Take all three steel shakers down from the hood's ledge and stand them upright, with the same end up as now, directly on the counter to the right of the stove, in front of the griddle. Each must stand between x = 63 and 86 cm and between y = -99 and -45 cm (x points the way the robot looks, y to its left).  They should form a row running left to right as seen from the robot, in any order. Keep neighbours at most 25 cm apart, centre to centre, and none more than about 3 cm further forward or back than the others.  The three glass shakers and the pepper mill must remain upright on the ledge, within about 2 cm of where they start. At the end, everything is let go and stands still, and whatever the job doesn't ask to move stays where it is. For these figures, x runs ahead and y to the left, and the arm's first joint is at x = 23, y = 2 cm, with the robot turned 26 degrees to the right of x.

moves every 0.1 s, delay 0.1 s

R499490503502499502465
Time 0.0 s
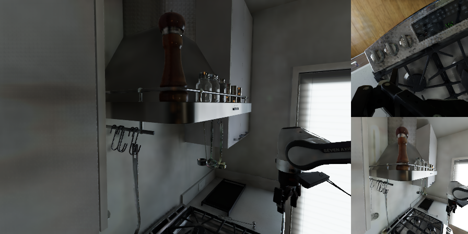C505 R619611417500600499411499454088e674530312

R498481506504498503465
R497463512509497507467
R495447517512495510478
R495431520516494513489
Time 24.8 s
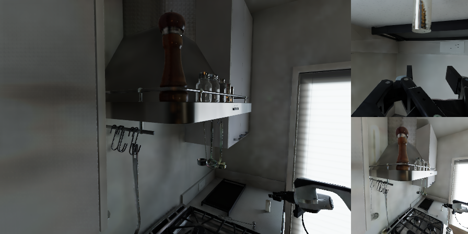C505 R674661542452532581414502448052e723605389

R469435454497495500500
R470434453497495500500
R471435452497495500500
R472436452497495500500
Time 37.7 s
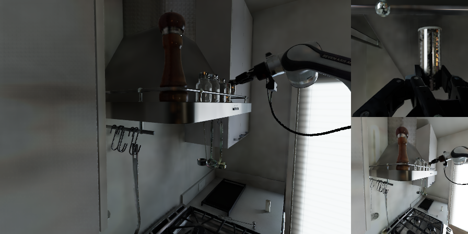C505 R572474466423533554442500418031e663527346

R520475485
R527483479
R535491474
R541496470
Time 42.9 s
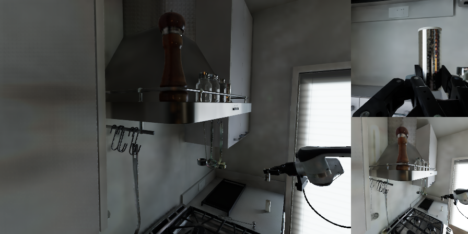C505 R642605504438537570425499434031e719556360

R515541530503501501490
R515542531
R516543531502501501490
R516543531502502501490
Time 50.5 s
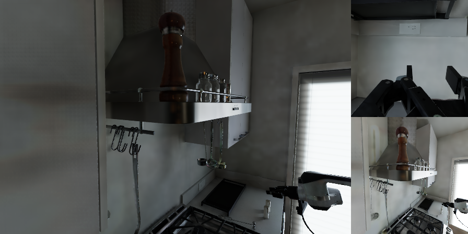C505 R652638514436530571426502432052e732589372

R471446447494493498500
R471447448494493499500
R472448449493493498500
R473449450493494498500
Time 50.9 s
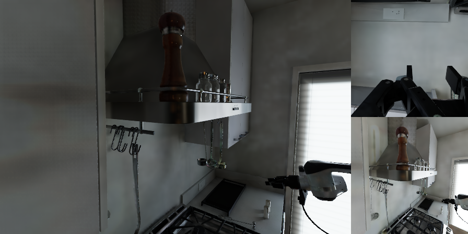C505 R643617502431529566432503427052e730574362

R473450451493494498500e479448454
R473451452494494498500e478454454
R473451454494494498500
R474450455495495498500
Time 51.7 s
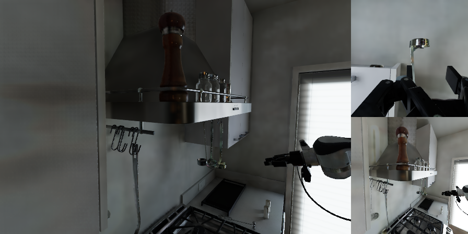C505 R625577477422532554444504417052e721552338

R475447461495495500500e483486468
R475444463495495500500
R476442465496495500500
R476440466496495500500
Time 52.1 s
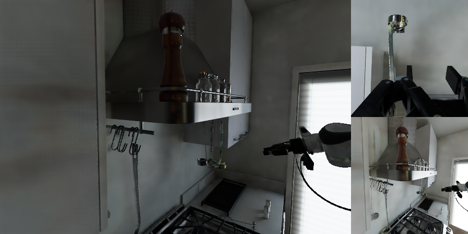C505 R616559464418532548451503413052e717548329

R476440466496495500500
R476439466496495499500
R476439466497495499500
R476438467497495499500
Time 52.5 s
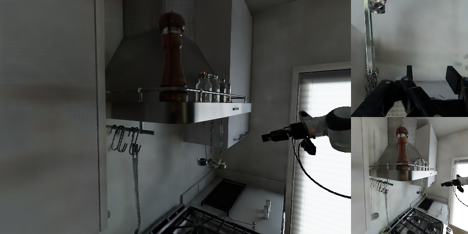C505 R607539452415532541457502410052e714546324

R476439468497495499500
R475439470497495498500
R474438471497495498500
R473437471496495498500
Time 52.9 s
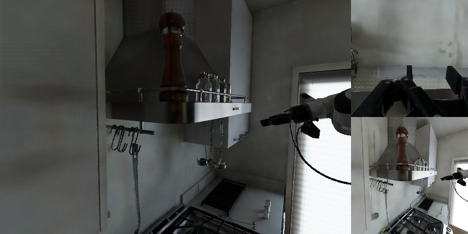C505 R599520440412532534464502407052e711544323

R471436472496495498500
R470435472497495499500
R466434476497495499500
R462434480497495499500
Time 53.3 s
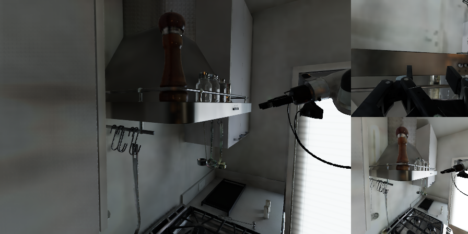C505 R591500428410532528471502404052e705540324

R457438492497497498500
R453442503497499498500
R455453512497501498500
R459462516497502498500
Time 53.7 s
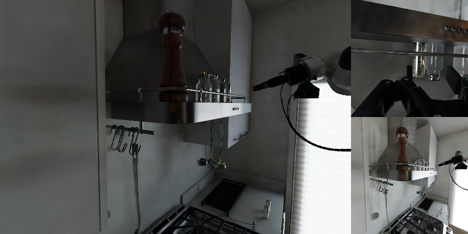C505 R580483422408532523476502403052e697534330

R471474515497502499500
R482482512497501499500
R493489509
R499492506497500501500
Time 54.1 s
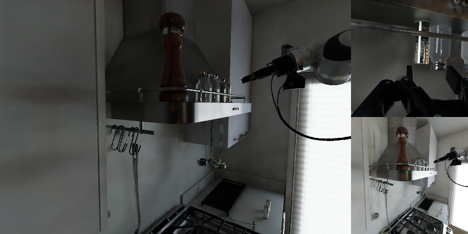C505 R570476425409534525475503403052e686530335

R502494504497500501500
R502496502497500501500
R501498502497500501500
R500499502497500501500
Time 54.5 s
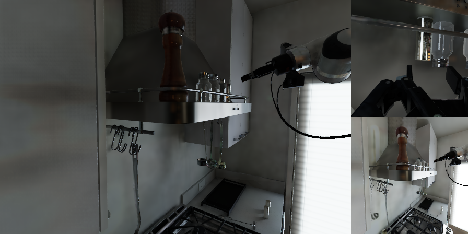C505 R571475426409534525475503403052e685530336

R500499502497500501500
hold
R499498500
R499499499
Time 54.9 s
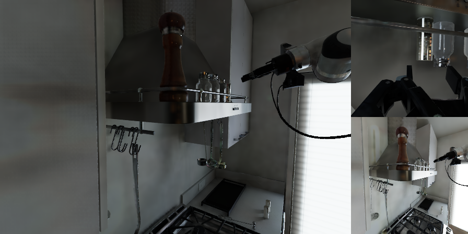C505 R571475426409534524474501403052e685529337

R499499499
hold
hold
hold
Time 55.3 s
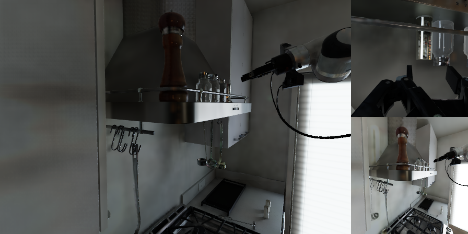C505 R570474426409534524474500403052e684529337

R497502501500500500490
R493503502500500500490
R490505503500500500492
R487505504
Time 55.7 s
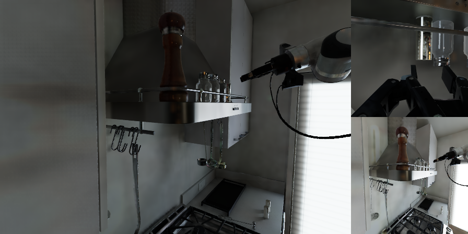C505 R570475426409534524475500403042e684529337

R487505504
R487504505
R487503506
R487502506
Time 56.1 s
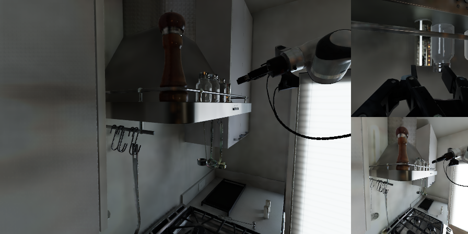C505 R566477427409536523475499403041e682529338

R486502506
R486502507
R486502507
R486502507
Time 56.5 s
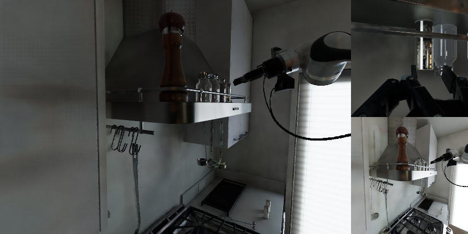C505 R563478427409536522475499403041e680528339

R487502507502501502500
R488502506502501502500
R491501506502501502500
R491501505503501502500
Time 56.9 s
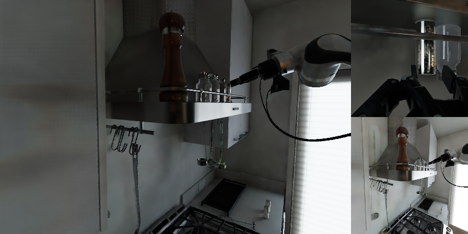C505 R559480428409536522475498403041e679528339

R491501505503501502500
R492501505503501502500
R492501505502501502500
R492501505
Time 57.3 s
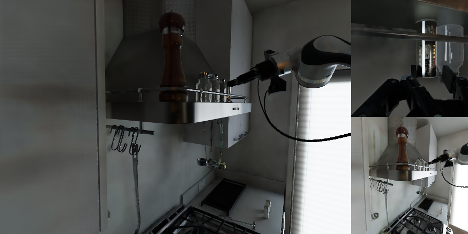C505 R557481429410536523475498403041e677528340

R494501504502501502500
R495500504503501502500
R497499504503501502500
R498498503503500502500
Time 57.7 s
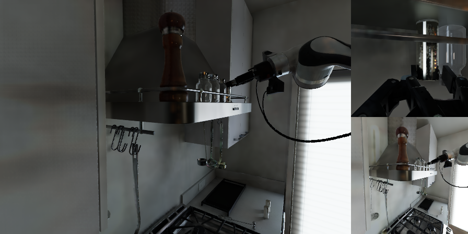C505 R555481429410536523475498403041e677528340

R499499503
R499499503503500501500
R500500502
hold
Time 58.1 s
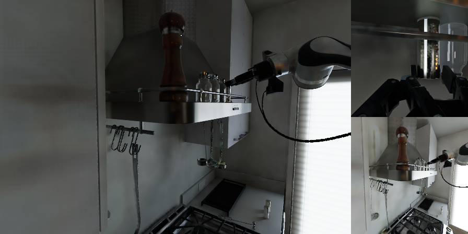C505 R555480430409535523475499403041e677528340

hold
hold
hold
hold
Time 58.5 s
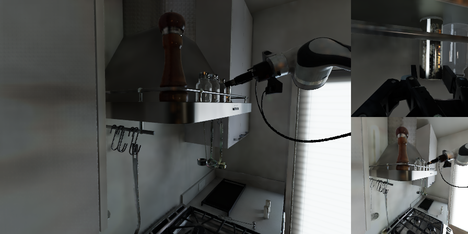C505 R555481430409534524475501403041e676528340

hold
R501500498
hold
hold
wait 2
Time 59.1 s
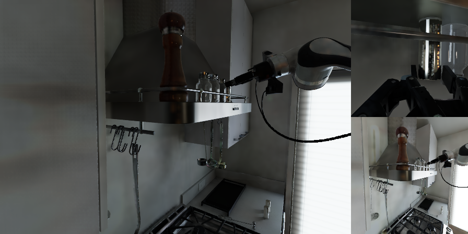C505 R555481430409534524475501403041e677528340

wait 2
R500500501500501500460
R500500501500501500460
R500500501500501500463
R500500500500501500470
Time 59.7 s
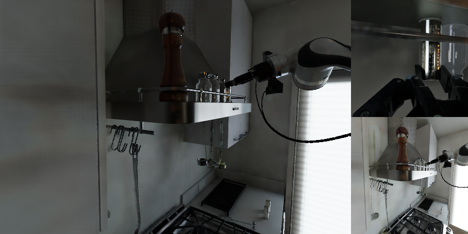C505 R555481430409534524475500403031e677528340

R500500500500500500470
R500500500500500500470
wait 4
R500490500
R499480501
R499469501
R497460502
R497457503
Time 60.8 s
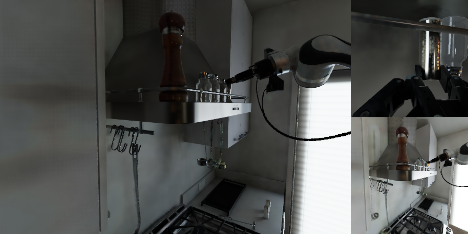C505 R556477429409533524475501403031e676528341

R497455504
R510463501
R523472497
R531480493
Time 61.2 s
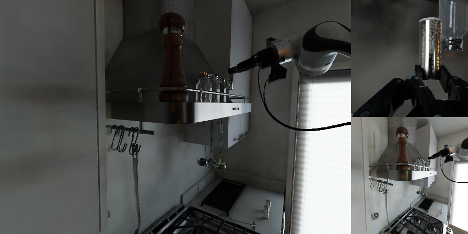C505 R558466430409533524475501403031e670527344

R540487491
R546493490
R550498489498500498490
R550509493498501498490
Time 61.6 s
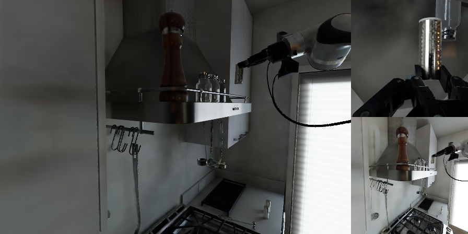C505 R569461428408532524475501403031e674527343

R549520496498501497490
R545527498498501497490
R535537502499502496490
R527544506500502496490
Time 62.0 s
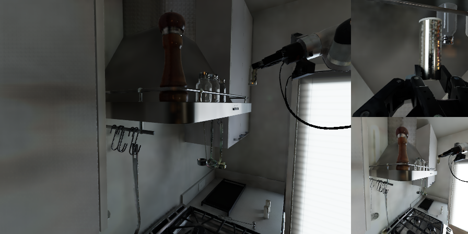C505 R583463429409532525473499404031e683529339

R520548510501503497490
R516549514501504498490
R515549515501504499490
R516548515502504499490
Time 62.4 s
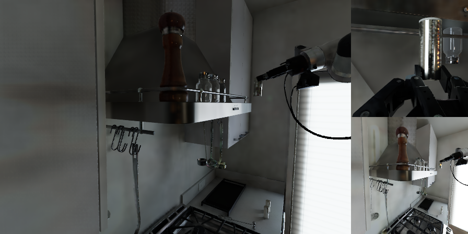C505 R589476433410534527470498404031e691532335

R517548515502504499490
R518547515502504499490
R518547515502504498490
R519546517501504499490
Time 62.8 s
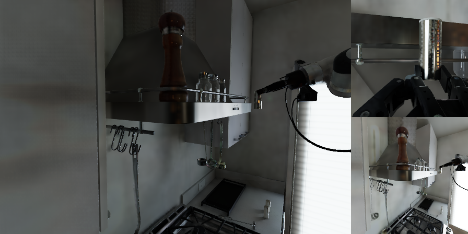C505 R592489438411533531467498406031e697534331

R519546518501504499490
R519545519501504499490
R519545519502504499490
R520545519502504499490
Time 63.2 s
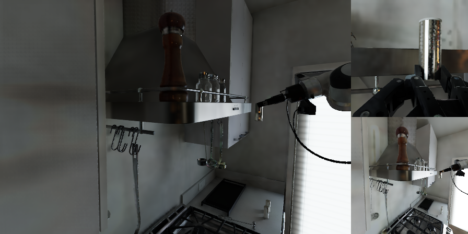C505 R596503444412534534464498407031e701537328

R520544519502504499490
R520544519501504499490e508506491
R520543519501504500490e507506492
R519542519501504500490
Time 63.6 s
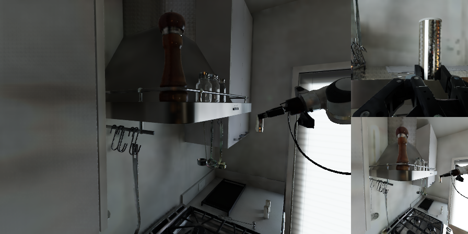C505 R601517449414535537460499408031e705539327

R518541519501504501490
R518540519501504501490
R518539519501504501490
R519539519501503501490
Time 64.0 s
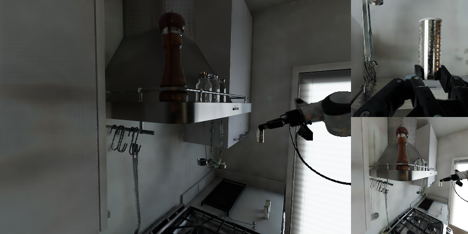C505 R605531455416536541456500410031e706540326

R519539519501503502490
R518538519501503502490
R517538519501503502490
R515537519501503502490
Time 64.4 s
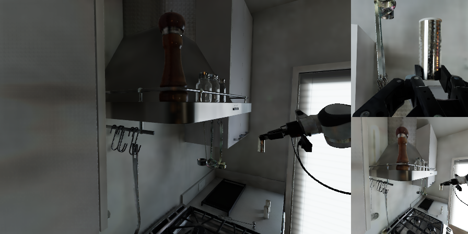C505 R610544461418536545452500412031e708541326

R515536519501503503490
R515536520501503503490
R515536520501503503490
R515536520501503503490
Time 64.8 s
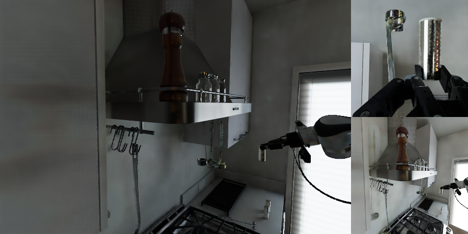C505 R614558466420536548449500414031e710543329

R515535520501503502490
R516535521501503502490
R516535521502503502490e516513522
R516535522502503503490e518515524
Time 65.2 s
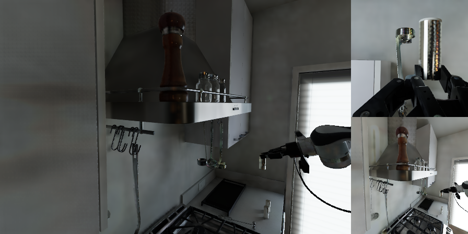C505 R618571472422537551446500416031e713544334

R516536522502503503490
R516535522502502503490
R516535522502503503490
R517534523501503503490
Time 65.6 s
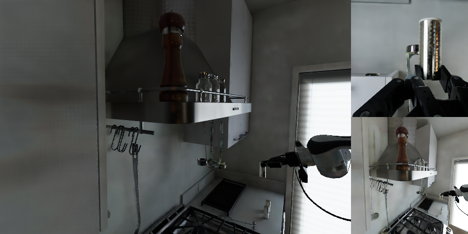C505 R622584477424536553443500418031e717548340

R517535523501503503490
R517535524502503502490
R518535525502504502490
R518535525502504502490
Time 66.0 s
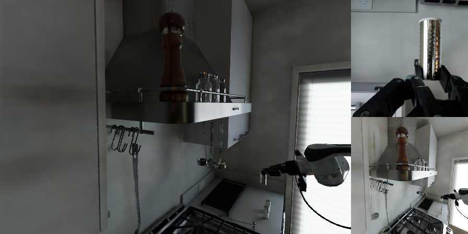C505 R626597483425537556440500420031e720552348

R518535525502504503490
R518535526502504503490
R519535528502504503490
R520534530503504502490
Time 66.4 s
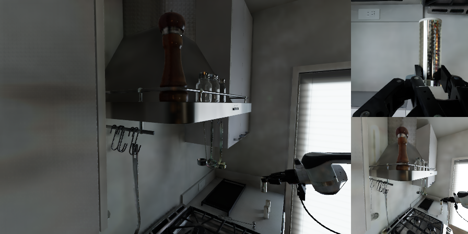C505 R629610487428537558437499422031e724559355

R521534531503504502490
R521534532503504502490
R521535533503504502490
R522535533504504501490
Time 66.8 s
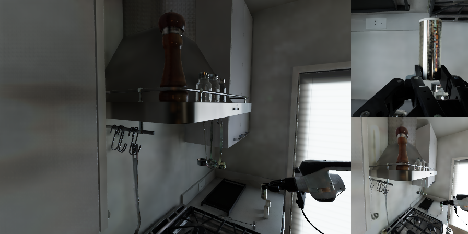C505 R633623492430537561434498425031e727567362

R522536534504504501490
R523537534504504501490
R523538534503504501490
R524538534503505501490
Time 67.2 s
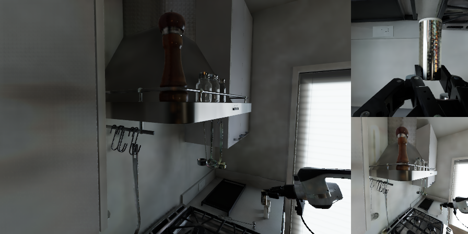C505 R636635498431537563432498426031e730577368

R524539535504505501490
R525539535504505501490
R525540535504505501490
R525542534503506500490
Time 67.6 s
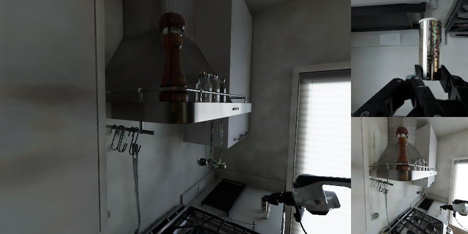C505 R640648503433536565430498429031e731588373

R524543533503506500490
R522539530503505500490
R519531526503504500490
R518525522504503499490
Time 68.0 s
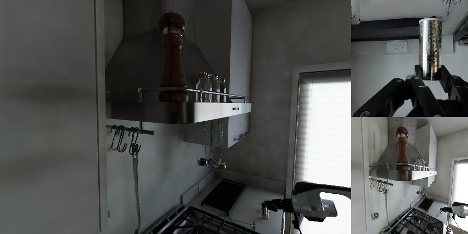C505 R643660508435536567427497431031e731598377

R517521519504503499490
R517519517503503498490
R516520516503502498490
R516521515503502498490
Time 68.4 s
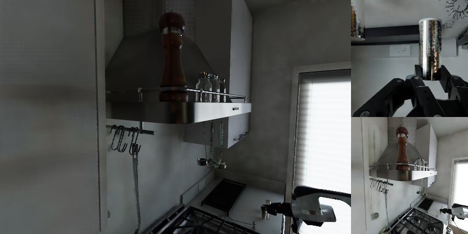C505 R644667510435535568427497432031e731606378

R515521514503502498490
R515522513502502498490
R514521513502502498490
R515520513502502498490
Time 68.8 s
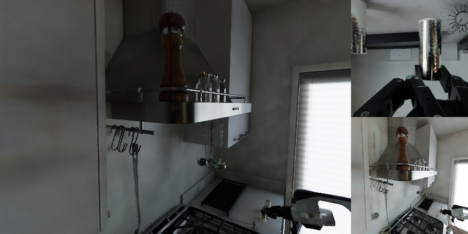C505 R644673511436535568427497432031e731610379

R515514512503501498490
R515511512503501498490
R515509511503501498490
R514509511502501498490
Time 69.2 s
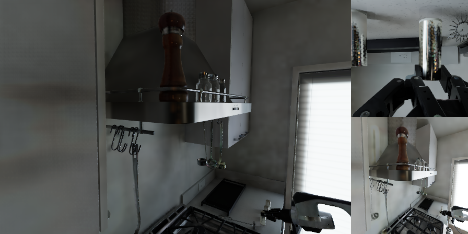C505 R644677511436535569426497432031e730613379

R514510511502501498490
R514510511502501498490
R514510511502501498490
R514510510503501498490
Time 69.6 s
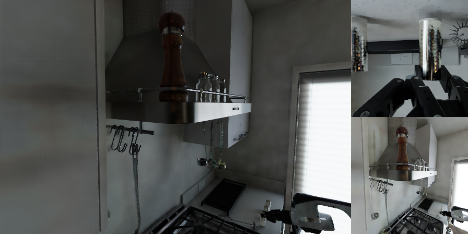C505 R644679511436535569426497433031e730615379

R514510510503501498490
R514508510502501498490
R515507510502501498490
R515504510502501498490
